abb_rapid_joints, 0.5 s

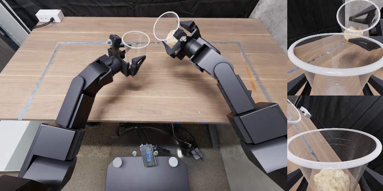R joints -24 19 24 -94 12 20 8, 660 -82 192, 82 57 -1, 42 -60 68, 79. L joints 16 -13 -14 93 23 -30 -22, 607 52 149, 69 -72 -8, -72 -69 -3, 78. Torso joints 26. Base. Camera 219 26 492, 50 0 -87, -1 -100 0
T_ROB_R: MoveAbsJ [-24.5,19.4,23.6,-94.1,12.1,20.0,8.0], vmax, fine, tool0;
T_ROB_R: g_MoveTo 78.5;
T_ROB_L: MoveAbsJ [15.9,-12.6,-14.2,93.4,23.4,-30.1,-21.9], vmax, fine, tool0;
T_ROB_L: g_MoveTo 78.0;
Set_torso [25.7];
Set_base [0.0,0.0,0.0];

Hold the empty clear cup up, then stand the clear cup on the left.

T_ROB_R: MoveAbsJ [-26.2,21.1,25.1,-95.7,14.6,21.2,6.0], vmax, fine, tool0;
T_ROB_R: g_MoveTo 76.2;
T_ROB_L: MoveAbsJ [15.8,-13.3,-15.5,94.2,25.0,-32.1,-23.3], vmax, fine, tool0;
T_ROB_L: g_MoveTo 75.4;
Set_base [-0.1,-0.1,0.0];
